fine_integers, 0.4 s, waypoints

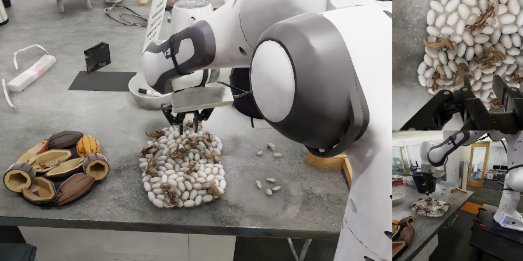R 582 213 120, 5 3 -100, -25 97 1, 36. Camera -124 199 717, 76 -1 -65, 0 -100 1
58199,21253,11956,-3861,30629,300,3599

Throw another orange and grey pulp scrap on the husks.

58566,5483,11741,-1879,30663,420,3620
